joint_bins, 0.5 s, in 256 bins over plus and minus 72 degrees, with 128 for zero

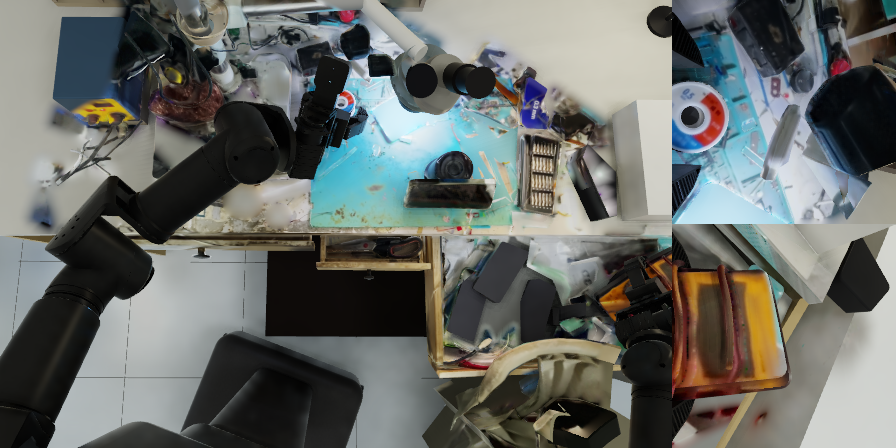R joints -57 -61 75 -54 -106 18 -26, 568 -650 -48, 55 -42 -72, -60 -80 2, 88. L joints -55 15 -46 -71 81 48 54, 665 74 21, 67 -2 -75, -3 -100 0, 76. Camera 314 -31 849, 15 4 -99, 35 -94 2

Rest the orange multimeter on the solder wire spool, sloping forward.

127 128 128 128 128 129 128 129 128 128 128 128 128 128 128 206
